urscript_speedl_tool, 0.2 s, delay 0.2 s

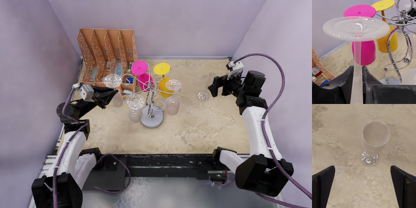R 316 620 458, -30 43 85, 94 -1 34, 89. L -184 557 382, 77 -19 61, 63 10 -77, 12. Camera 856, 0 87 48, 100 0 0

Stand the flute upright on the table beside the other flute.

speedl(in_tool([0.021, -0.100, -0.032, -0.06, 0.32, -0.38]), a=5) # right
rq_move(0) # right
speedl(in_tool([0.071, -0.013, -0.018, -0.06, -0.14, -0.35]), a=5) # left
rq_move(255) # left
